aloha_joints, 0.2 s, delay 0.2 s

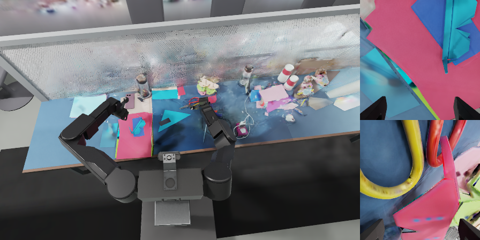R joints -51 18 49 -47 42 37 27, 679 -255 41, 74 -22 -64, 67 20 71, 68. L joints 88 -50 -105 76 92 -5 -73, 503 341 171, 0 -1 -100, -51 -86 1, 64. Camera -165 -48 1314, 48 0 -88, -4 -100 -2
[1.536, -0.874, -1.829, 1.327, 1.606, -0.090, -1.281, 0.64, -0.897, 0.320, 0.847, -0.822, 0.728, 0.644, 0.479, 0.68]

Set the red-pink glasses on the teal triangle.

[1.597, -0.902, -1.897, 1.310, 1.624, -0.131, -1.270, 0.64, -0.897, 0.320, 0.847, -0.822, 0.728, 0.644, 0.479, 0.68]
